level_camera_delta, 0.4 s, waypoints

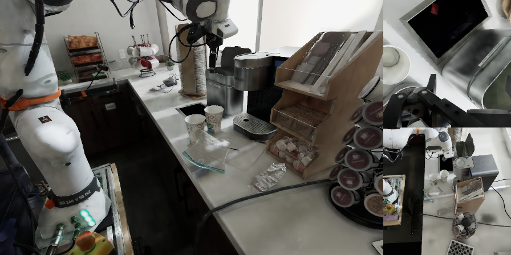R 82 181 868, -4 91 40, 21 -39 90, 88. Camera 464, -4 49 87, 100 9 0

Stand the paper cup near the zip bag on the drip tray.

R440543389525561541501
